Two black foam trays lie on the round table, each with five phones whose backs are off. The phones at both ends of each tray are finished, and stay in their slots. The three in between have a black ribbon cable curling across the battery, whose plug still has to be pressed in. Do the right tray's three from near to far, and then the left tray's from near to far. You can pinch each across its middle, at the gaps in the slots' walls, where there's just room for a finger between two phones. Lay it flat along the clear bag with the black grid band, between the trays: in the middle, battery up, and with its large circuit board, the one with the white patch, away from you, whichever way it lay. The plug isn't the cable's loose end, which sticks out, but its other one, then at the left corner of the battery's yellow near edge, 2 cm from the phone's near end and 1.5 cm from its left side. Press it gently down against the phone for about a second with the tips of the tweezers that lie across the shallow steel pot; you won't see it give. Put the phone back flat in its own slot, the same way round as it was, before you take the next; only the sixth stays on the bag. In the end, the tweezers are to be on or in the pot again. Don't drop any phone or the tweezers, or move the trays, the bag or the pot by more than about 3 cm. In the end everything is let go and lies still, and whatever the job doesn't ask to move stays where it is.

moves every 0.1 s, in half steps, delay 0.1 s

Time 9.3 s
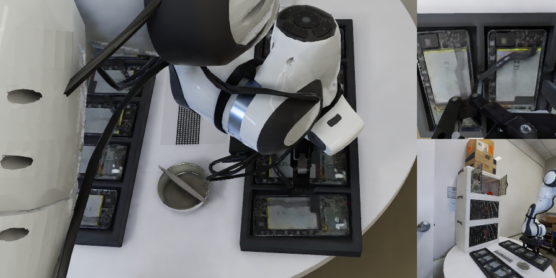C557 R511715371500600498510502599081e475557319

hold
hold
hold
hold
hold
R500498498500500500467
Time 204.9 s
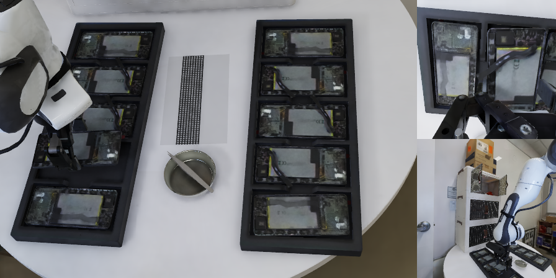C557 R418705380500600496503504600071e416549314

R502522502506514499490
R500526502506510499490
R499528504504508499490
R499528506504506499490
R498524511504504501490
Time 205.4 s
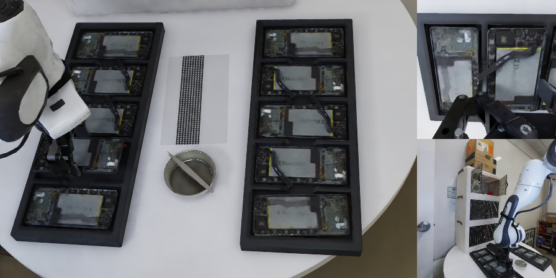C557 R418708379501600496509504599071e415550314

R497522513506504501490
R497520515506502501490
R498518517506502501490
R498514517504502501490
R498512519505502503490
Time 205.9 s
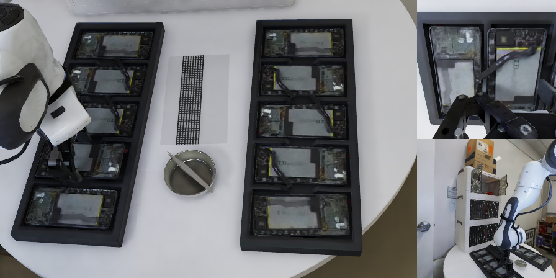C557 R418710378502600496510504599071e414552315

R498510519505502503490
R498510519505502503490
R500510516
R501508512
R502506508
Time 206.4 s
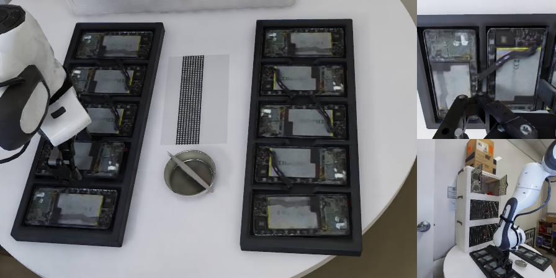C557 R418711380501600498511502599071e415553316

hold
hold
hold
R498496498
R500496498
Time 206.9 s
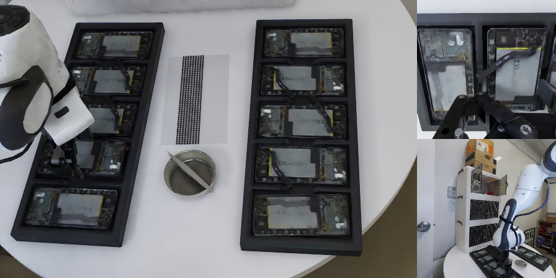C557 R418712381500600498511502599071e415554317

R500496498
R500496498
R500496498
R500496498
R500496498
R500500500
R499506504
R499510504
R498514502
R500516500
R502516500
R502514500
R502512502
R501510504
R501510504
R501510504
R501510504
